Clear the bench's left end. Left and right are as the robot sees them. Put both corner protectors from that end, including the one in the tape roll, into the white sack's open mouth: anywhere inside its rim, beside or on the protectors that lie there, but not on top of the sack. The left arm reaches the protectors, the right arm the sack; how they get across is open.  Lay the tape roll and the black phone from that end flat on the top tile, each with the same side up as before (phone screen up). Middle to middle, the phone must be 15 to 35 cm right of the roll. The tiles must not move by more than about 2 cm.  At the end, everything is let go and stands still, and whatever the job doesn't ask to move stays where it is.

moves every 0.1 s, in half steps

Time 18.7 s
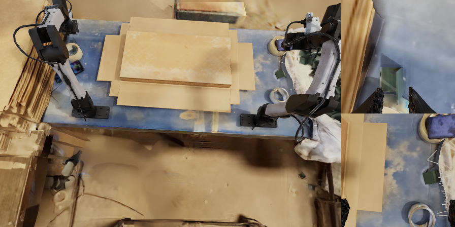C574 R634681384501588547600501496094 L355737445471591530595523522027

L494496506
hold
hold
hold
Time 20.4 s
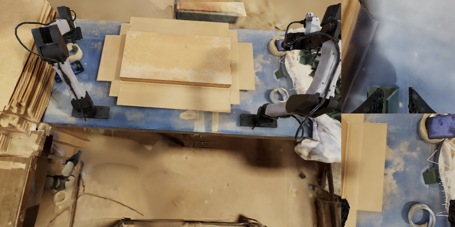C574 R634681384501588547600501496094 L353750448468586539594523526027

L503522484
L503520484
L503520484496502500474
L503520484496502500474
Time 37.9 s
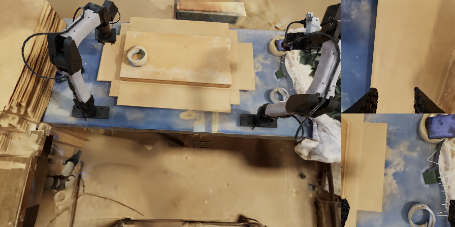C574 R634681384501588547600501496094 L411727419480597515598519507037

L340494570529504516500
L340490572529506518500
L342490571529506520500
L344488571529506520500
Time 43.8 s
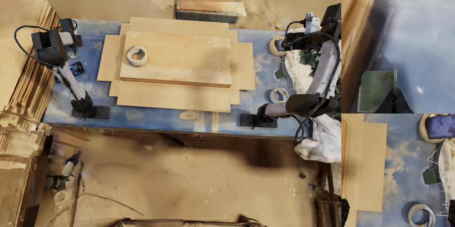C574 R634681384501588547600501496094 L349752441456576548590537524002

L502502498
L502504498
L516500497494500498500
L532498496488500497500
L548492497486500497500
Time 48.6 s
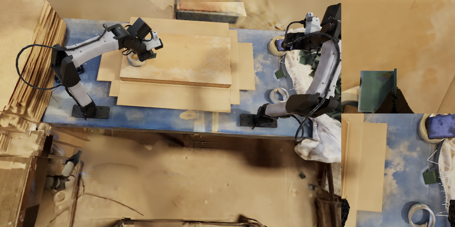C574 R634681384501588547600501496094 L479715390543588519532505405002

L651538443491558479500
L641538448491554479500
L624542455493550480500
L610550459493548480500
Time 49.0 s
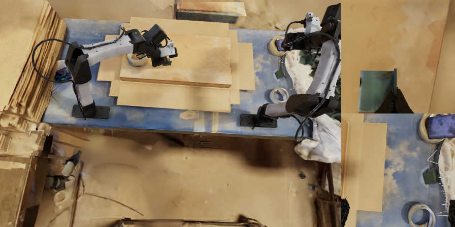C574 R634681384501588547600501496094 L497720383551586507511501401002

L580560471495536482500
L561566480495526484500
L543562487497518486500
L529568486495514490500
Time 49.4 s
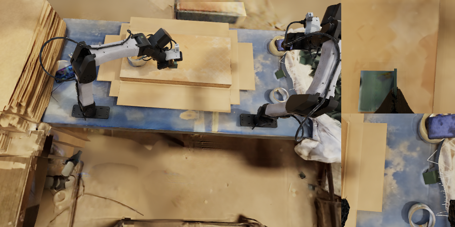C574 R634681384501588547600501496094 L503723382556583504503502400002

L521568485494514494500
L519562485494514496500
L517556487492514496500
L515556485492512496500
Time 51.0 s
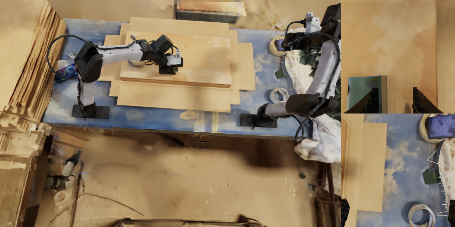C574 R634681384501588547600501496094 L506733379558581497497499400034

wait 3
L500496502
L500496502
L500496502
L500496502
R488502501500496500460 L500476502
R476506499500492500460 L498456502
R458510498500484500460 L486424503500496502500
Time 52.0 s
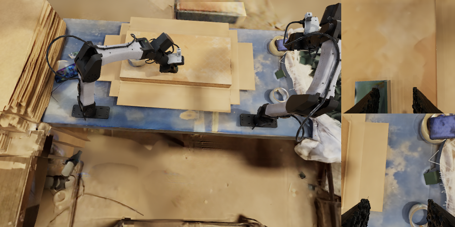C574 R633682384500589546600501498051 L507728380559580498497500400034

R442514497500480500479 L470402502498494504500
R424514499504474500488 L432422506492468508500
R414512499508470498500 L402440510489444513500
R402514500508468498500 L369464524485424515500
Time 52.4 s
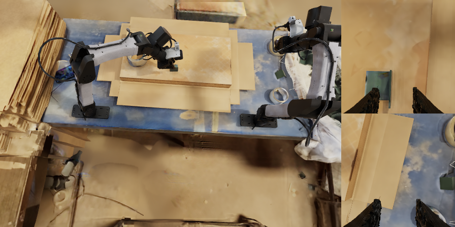C574 R619685383491590544599502516035 L502718380558581502508497400034

R398514504508466498500 L352490535485412517500
R396516506508466500500 L346508539483406519500
R396518508510468499500 L346514539485402519500
R396518508510468499500 L348508539485402519500
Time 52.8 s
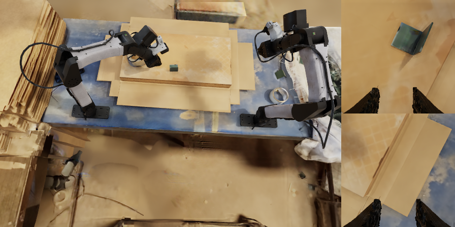C574 R600689382481589540592502539035 L483719385547587517547491412034

R394516508510466501500 L346504537487402517500
R393516512510466501500 L344502537487402519500
R391522514506466502500 L340504532487402519500
R387528515506466500500 L337504528487402521500
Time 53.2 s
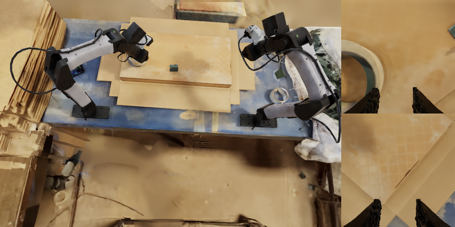C574 R582692381472588537581501559035 L464719392531591528581490442034

R387530515506466500500 L333504524485404521500
R387526513506464502500 L333504520485404521500
R385526515506462502500 L331504516485404523500
R383522515508460502500 L334504512491406521500
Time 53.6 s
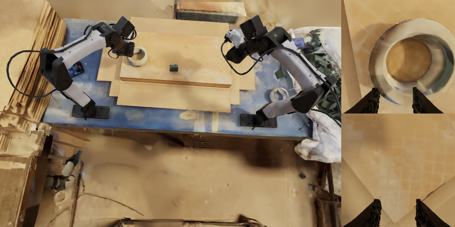C574 R565699381467590530568501573035 L444720399511595529598493483034

R377514513510458503500 L336502510497406520500
R371502514512456507500 L340502509507408518500
R368500512511454509500 L340506507513408517500
R368502508509452510500 L340512505517408519500
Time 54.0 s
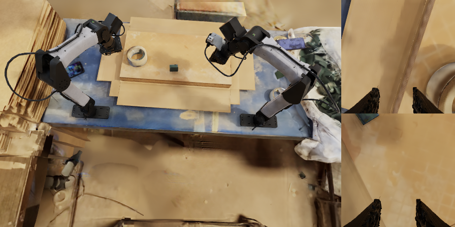C574 R549703382463590525553499585035 L426721403496595531598497521034

R368508504507450510500 L344512509521408519500
R368510502506450508500 L349512513525408519500
R368510500506450508500 L351510517529408518500
R372510498504450508500 L353506523533408516500
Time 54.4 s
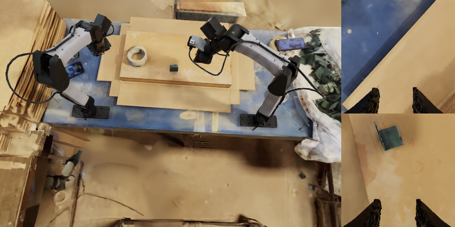C574 R527707383457589516530497595035 L403725406474592530576500565034

R379512493502452508500 L355506523533408518500
R395512490502456506500 L357510522531408518500
R409516483500458502500 L359518520527408520500
R429524478496464498500 L359524518525408521500
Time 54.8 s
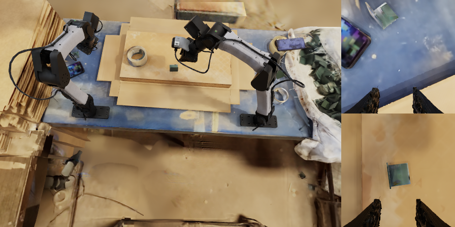C574 R510708385451586511512494599035 L384728411458587525541494591034

R443532477494468494500 L359518518525410521500
R465540476492476492500 L361506522529410520500
R476544475491484490500 L363498526531412522500
R488538475489488491500 L383506519527426522500
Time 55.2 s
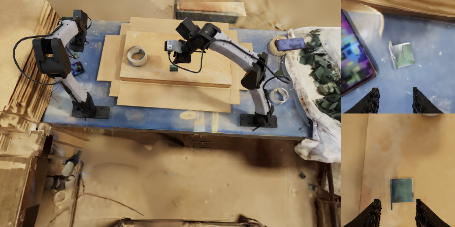C574 R504713384452588506503495600035 L365733416447584512500486599034

R489530479492492494500 L402518510519440521500
R491520483494492496500 L432520498513462517500
R495514482494494496500 L452516497509476515500
R495514484494494496500 L466502494507486516500
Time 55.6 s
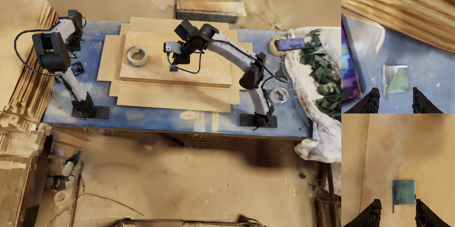C574 R503714384453588505502495600035 L357737419443582508483479596034

R495514482494494496500 L473500488501490516500
R495514484494494496500 L477500481497492514500
R497514484494494496500 L477500477495492514500
R497512484494494498500 L477500477495492514500
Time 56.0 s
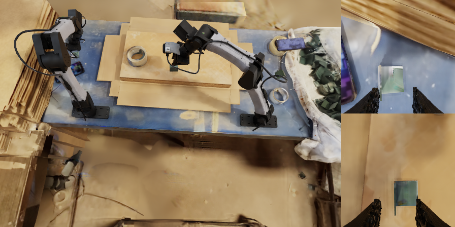C574 R503715383454589504501497600035 L356737420442581509483477596034

R499508488496496498500 L476498475495492514500
R500502492 L481500477495492512500
L485502481494494508500
L491500488496496506500
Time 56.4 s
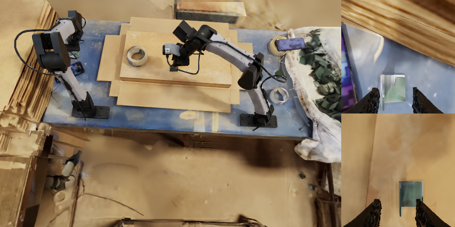C574 R502716382454589502499498600035 L354737418438578507481477595034

L496502492
L500502494
L502502494
L502502496
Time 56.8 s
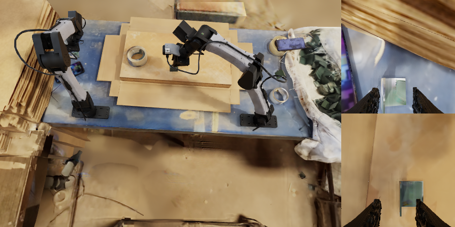C574 R502716382454589501499498600035 L353737418437577506480477595034

L504502496
L504502496
L504502496
L502502496
L502500498
L502500498
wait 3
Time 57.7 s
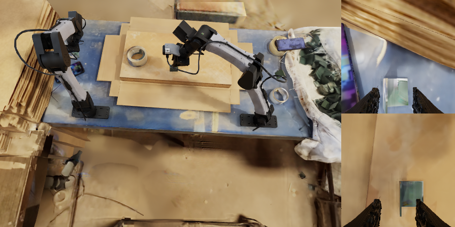C574 R502716382454589501499498600035 L353737417437578505480478595034

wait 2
R500512508500498500500 L502516506506498500500
R501522514500496502500 L504534508510494499500
R501538514 L505552510510494499500
R499550512500496500500 L503562516512496501500
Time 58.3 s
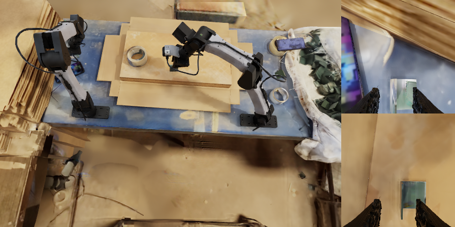C574 R503720381456590499497499600035 L354743415437578502478480596034

R497556512500498500500 L501554520514498501500
R493550516 L499544522516500503500
R493552516502500504500 L499528524518500503500
R497548514502500502500 L499520524516500503500
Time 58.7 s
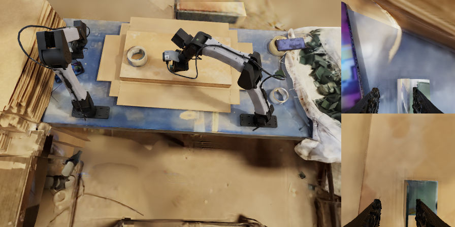C574 R503729381458591498497501600035 L354750414437578502478479595034

R495528514 L499510524514500503500
R495524512 L499504522512500503500
R499518512502502504500 L499502518510500503466
R499510510 L499500516510500503466
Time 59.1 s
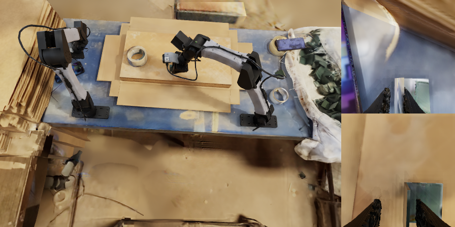C574 R503733381458591498497501600035 L354751415437578504478477595008

R499502512502502504466 L499500512508500504487
R499502510502502504466 L498502504504500502500
R500504508500502502486 L500484500500500500500
R502504508 L502466496494500498500
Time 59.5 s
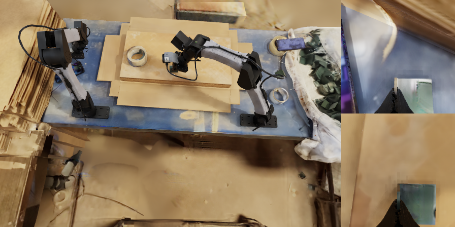C574 R503733381458591498497500600002 L353751415436577505478476594001

R506486506 L502438498494500498500
R508468504 L502412500
R508442504 L500406506502500498500
R508416504500502504499 L500406506506500498500
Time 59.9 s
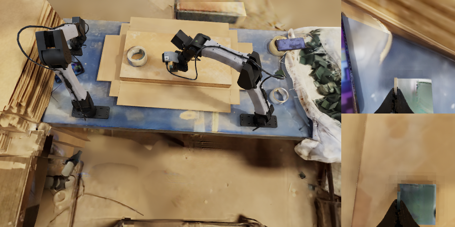C574 R502729382457590499496499600002 L353745417436577503478478595001

R504410506502502506499 L502426502
R510430503500502504499 L504444500
R516458499 L504458498
R518478499 L504462498
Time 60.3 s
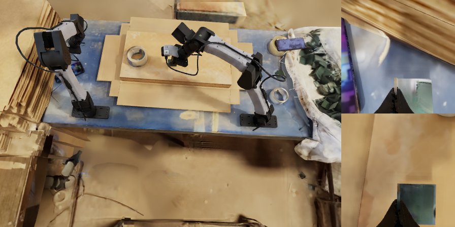C574 R501719382453588501496497600002 L353741416436577503478478595001

R516490499 L504462502
R514490501 L504462504506500498500
R512488501 L502466504506500498500
R510490503 L502478502
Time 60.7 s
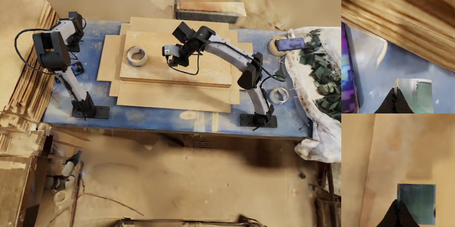C574 R502719382454589500497498600002 L353737417436577505478476594001

R506492502 L504494498
R502494500 L504504498
R500494498 L502504500
hold
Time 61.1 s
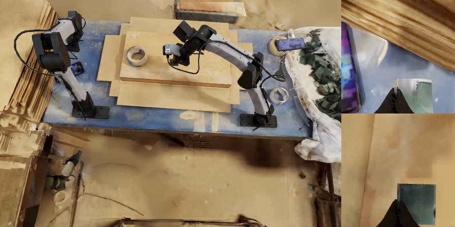C574 R503718383454589500497498600002 L353736416437578504477476595001

hold
hold
R520498501502504500499 L520494499498512500500
R542498504500510500499 L538488494494526498500
R583492511502520502499 L571476488488546497500
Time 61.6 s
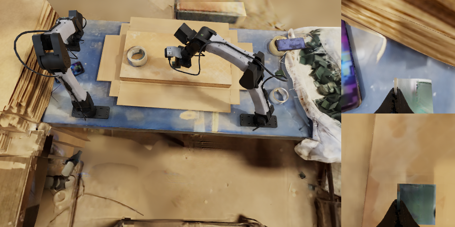C574 R508723381459591497499503600002 L356734417438578508482476595001

R608468526506530508499 L595472478480566495500
R632448538513540513499 L609472472474576496500
R643442546517546515499 L612476467470582496500
R653454545517548513499 L612480463466584496500
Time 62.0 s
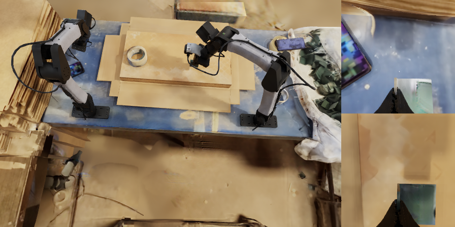C574 R532719383458591504518504598002 L374726415446581525517481597001

R659466545515550509499 L612482461464586496500
R663476544512550505499 L612484461464586498500
R665480542512548503499 L612482461464586498500
R669482538512548501499 L612478463466586498500
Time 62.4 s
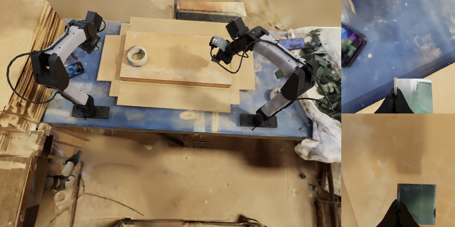C574 R560715389459590516544503590002 L392722410461586533555493583001

R670484532510546501499 L614470469470586496500
R672486526510544499499 L617462473474588496500
R671492518508540498499 L616462471474588496500
R671498506504538498499 L616464469474588496500
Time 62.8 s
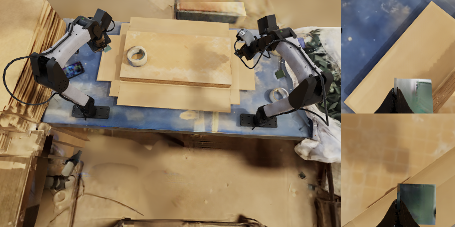C574 R590713395466589531568500573002 L410715407478591536584499554001

R670502498500536498499 L616468469472588496500
R668506494498534498499 L620480469476588495500
R664508490498532498499 L622494469476588497500
R662508488498530498499 L628510468486590497500
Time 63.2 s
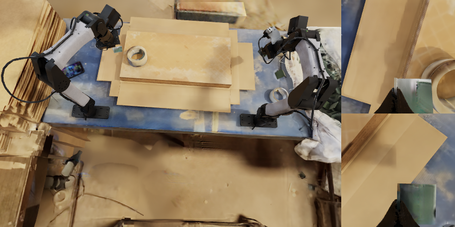C574 R621713397476589539585500552002 L428708402496594534599498515001

R660510491498530500499 L632512470494590494500
R660510499498530500499 L637512474504590492500
R663508504500532500499 L643510483509590487500
R663504506500532498499 L652510493513590483500
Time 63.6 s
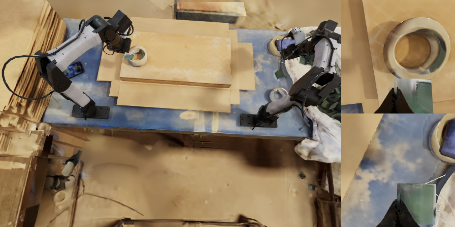C574 R651714396486589542595501530002 L445708395512595530596497473001

R665504506500534498499 L658512497515590481500
R665504506500534498499 L662514496517590479500
R664508502500536500499 L666512496519592477500
R658520503498538500499 L668514496521592475500
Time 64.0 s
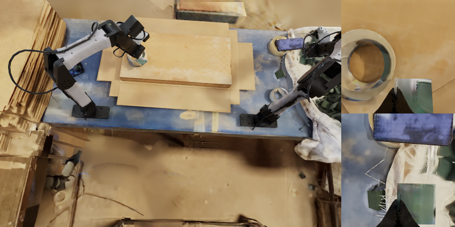C574 R680715397497589545600500508002 L464712391528593525577494437001

R654534501498540500499 L670516494520594473500
R610572501498528502499 L670522492520594471500
R574604500496518500499 L668526488520594471500
R538614504498508498499 L663526486520592471500
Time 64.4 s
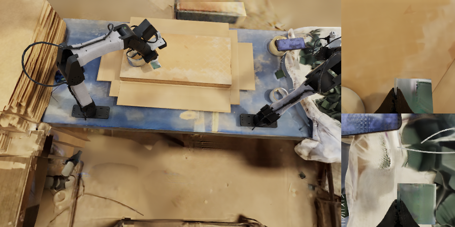C574 R696726396500590543600503494002 L483717388542590514544493411001

R522618507500504496499 L657524485518590469500
R519604509502504494499 L639530486516582471500
R521588511504504492499 L621536487516574471500
R521564511505504490499 L591544489513554475500
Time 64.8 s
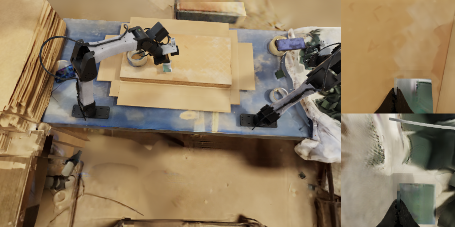C574 R696741396499591542600504494002 L498723386551586501511495401001

R519552509503502490499 L574548492511538475500
R514540507502502492499 L556540495509524477500
R512534505502502494499 L544544495507518482500
R508530502 L536542494503514486500
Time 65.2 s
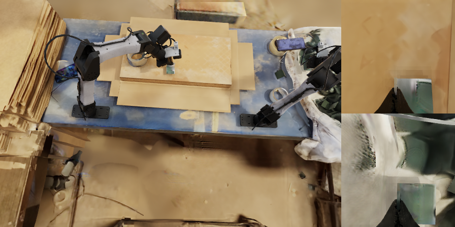C574 R698744397501590544600502494002 L502727386555584500503498400001

R504526500 L534534494503512488500
R502526498498502498525 L532532494501512488500
R502524498498502498525 L530534492501512490500
R500522496496502500518 L528534492499512490500
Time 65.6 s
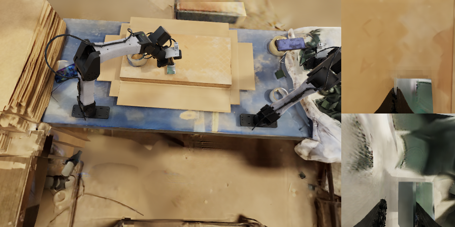C574 R698746397502590544600501494025 L503727386556583501502499400001

R502512498 L528532492500510492500
R504504500 L526532492500510492534
L526532492500510492534
L526532492500510492522
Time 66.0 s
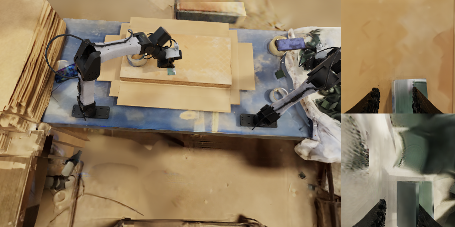C574 R698747397502590544600501493026 L504729386557582500501499400034

L522528493500510494500
L518512497502508494500
L514496501502504492500
L510492503502502494500
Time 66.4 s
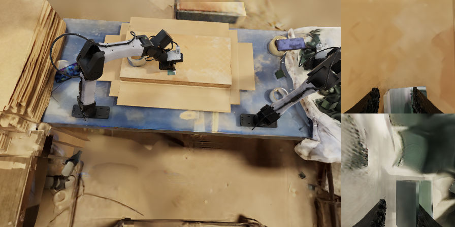C574 R699747397503590543600501493026 L506732385559581497497499400034

L504494502
hold
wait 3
R500476500 L498478500
R500456500 L498458500
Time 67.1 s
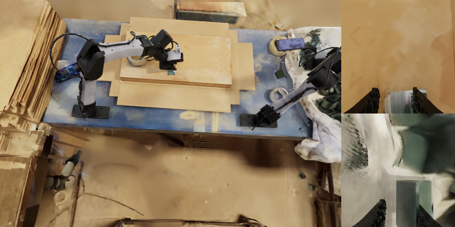C574 R699747397503590543600500493026 L507731385560580497497499400034

R500414500 L486420503500496502500
R498376500 L476386503500494502500
R488338497 L448398505494470504500
R473314490 L418420505490444509500
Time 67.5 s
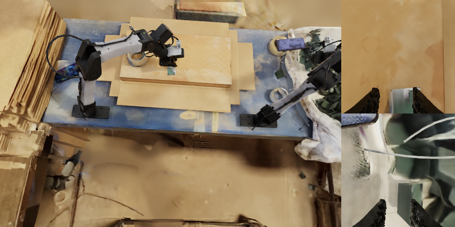C574 R702732400504590544600499493026 L506722385560580499501498400034

R413342479502486502500 L390448507487424513500
R358384470502472506500 L375474515485410517500
R308438469499458510500 L369494524485404519500
R292468476501450512500 L366500532485400517500
